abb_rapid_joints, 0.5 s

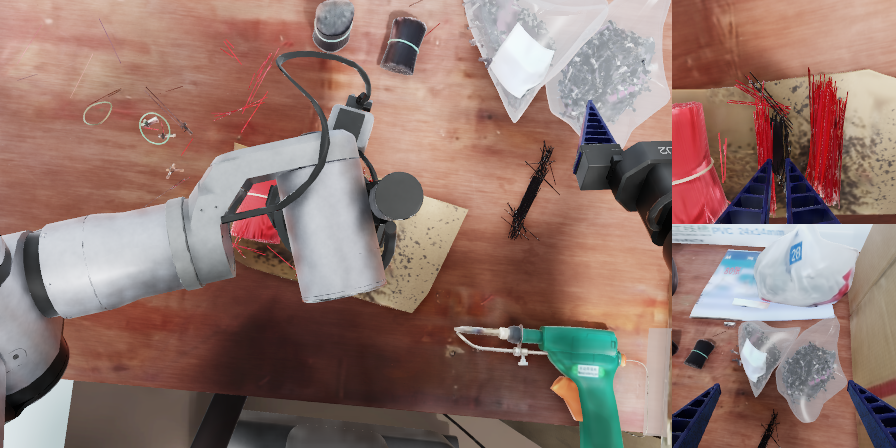R joints -10 -8 -7 -138 -15 87 -93, 436 -223 226, 80 12 -59, 15 -99 0, 103. L joints -51 28 -59 -97 43 89 29, 324 48 28, 13 -2 -99, -17 -99 0, 13. Camera 237 55 867, 10 -2 -99, 11 -99 3
T_ROB_R: MoveAbsJ [-10.4,-7.8,-7.4,-138.5,-15.2,87.3,-92.9], vmax, fine, tool0;
T_ROB_R: g_MoveTo 103.4;
T_ROB_L: MoveAbsJ [-50.6,28.1,-59.0,-96.9,43.1,89.0,28.8], vmax, fine, tool0;
T_ROB_L: g_MoveTo 13.1;

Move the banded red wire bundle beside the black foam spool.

T_ROB_L: MoveAbsJ [-50.7,40.0,-52.9,-111.1,49.3,94.9,23.8], vmax, fine, tool0;
T_ROB_L: g_MoveTo 79.9;
